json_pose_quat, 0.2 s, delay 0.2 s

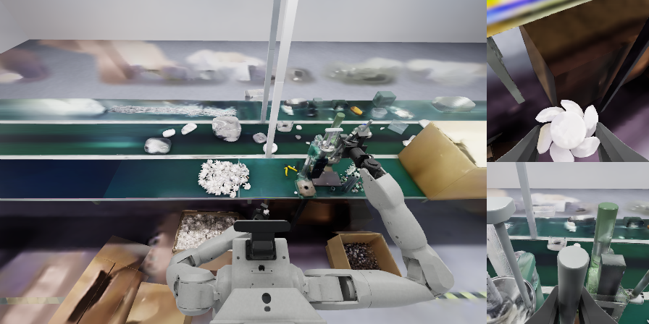R 598 -463 459, 98 6 -20, 6 -100 -1, 16. L 483 -99 -83, 70 -46 -54, -53 -85 2, 46. Camera -87 66 1126, 64 -2 -77, -2 -100 1
{"right": {"position": [0.598, -0.463, 0.459], "rotation": [0.024, -0.773, -0.021, -0.633], "gripper": 0.016}, "left": {"position": [0.483, -0.099, -0.083], "rotation": [0.142, 0.845, -0.240, 0.457], "gripper": 0.046}}

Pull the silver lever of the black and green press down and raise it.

{"right": {"position": [0.600, -0.462, 0.451], "rotation": [0.022, -0.779, -0.022, -0.627], "gripper": 0.040}, "left": {"position": [0.490, -0.054, -0.106], "rotation": [0.128, 0.856, -0.218, 0.452], "gripper": 0.040}}
